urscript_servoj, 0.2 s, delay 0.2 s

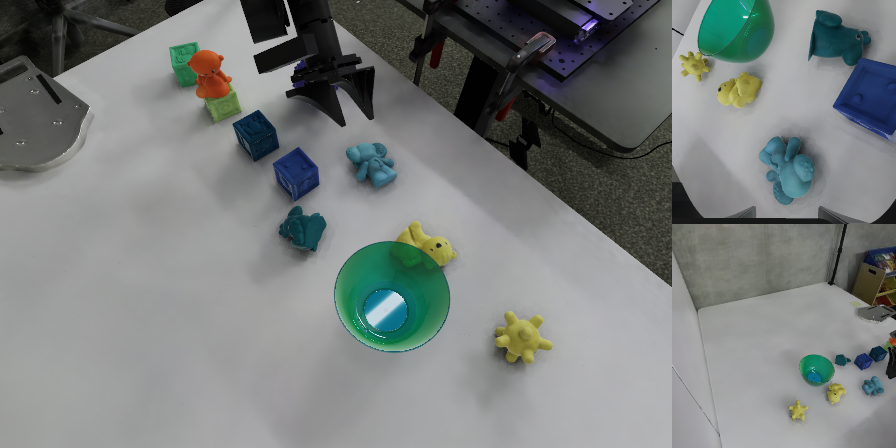R joints -25 147 105 -53 -49 -48, 423 -78 78, 26 70 -66, 46 -69 -56, 53. Camera 756 258 627, -29 -34 -89, -75 66 -1
servoj([-0.4299, 2.5589, 1.8351, -0.9308, -0.8492, -0.8441])
rq_move(74)

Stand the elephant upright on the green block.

servoj([-0.4139, 2.5776, 1.8370, -0.9009, -0.8525, -0.8152])
rq_move(91)
